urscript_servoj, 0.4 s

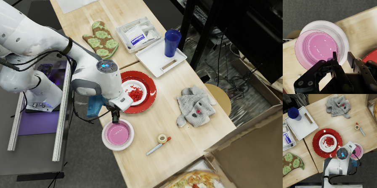R joints -6 -8 -19 -146 -24 141 -7, 405 -220 57, -2 -22 -97, -2 97 -22, 32. Camera 504 -529 915, 3 45 -89, 100 -7 -1
servoj([-0.1013, -0.1384, -0.3321, -2.5533, -0.4251, 2.4640, -0.1253])
rq_move(164)

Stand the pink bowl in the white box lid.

servoj([-0.1134, -0.1127, -0.3415, -2.5719, -0.4508, 2.5316, -0.1005])
rq_move(172)
